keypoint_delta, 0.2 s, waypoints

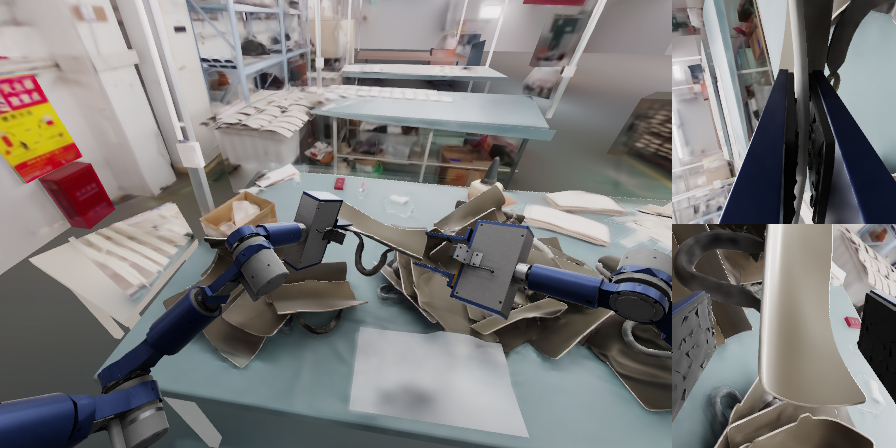R 198 400 426, -61 37 70, 41 -62 67, 61. L 24 413 531, 54 45 71, -32 89 -33, 4. Base. Camera 753, 0 61 79, 100 -1 0

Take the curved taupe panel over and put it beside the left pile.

R500500500498503497502497503 L481510500508489500501497499 B500500500
